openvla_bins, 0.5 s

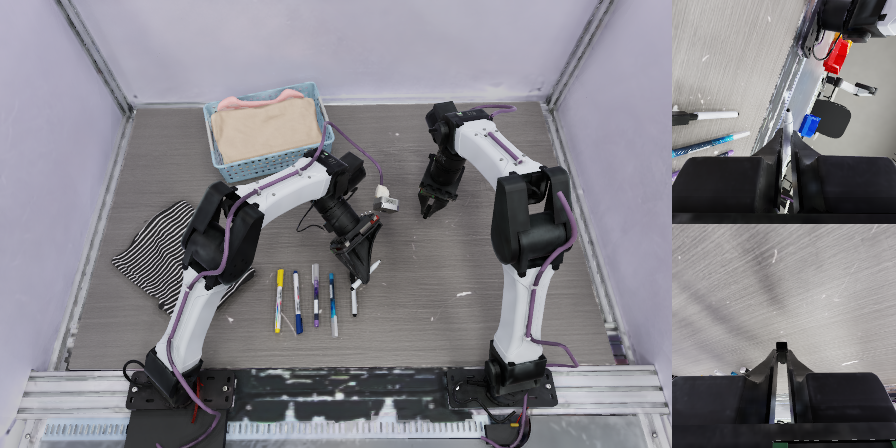R 204 -34 1021, -4 45 89, 91 38 -15, 11. L 57 99 902, 62 77 14, 35 -12 -93, 8. Camera 949, -2 -49 -87

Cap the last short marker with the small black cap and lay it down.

108 158 94 154 115 188 0 128 128 128 128 128 128 0
